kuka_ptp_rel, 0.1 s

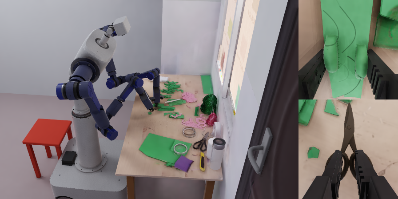R joints -47 107 41 -107 -17 100 22, 355 32 110, 42 18 -89, 37 -93 -1, 12. L joints 37 109 -64 -91 9 116 -35, 370 221 13, 0 -1 -100, 14 -99 1, 35. Camera 504 -1559 1275, -9 82 -56, 99 10 0

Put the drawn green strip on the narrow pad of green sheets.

R: GRIP(9.3)
L: GRIP(29.1)
